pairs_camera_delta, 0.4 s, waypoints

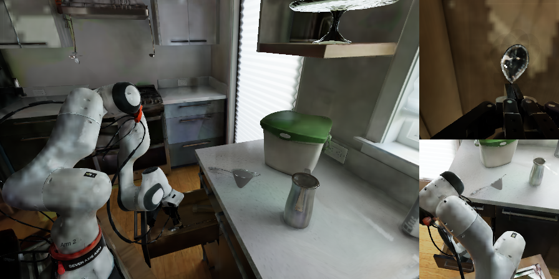R -141 421 1000, 31 86 41, -28 -33 90, 4. Camera 546, -1 -90 -44

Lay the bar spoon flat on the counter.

position x=-78 y=-86 z=-10 rotation rx=-7.3 ry=+8.3 rz=+21.9 grip=-4
